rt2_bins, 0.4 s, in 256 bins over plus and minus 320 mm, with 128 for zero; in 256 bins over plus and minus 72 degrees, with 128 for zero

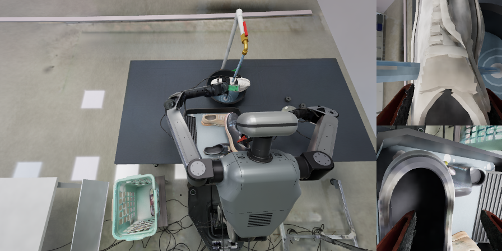R 202 -66 164, -20 54 -82, -7 82 56, 57. L 575 -17 209, 56 -51 -65, -73 7 -68, 59. Camera -67 288 1166, 36 -2 -93, -6 -100 0

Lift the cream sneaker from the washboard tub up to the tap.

0 129 122 135 131 131 122 0 128 128 128 128 128 128 197
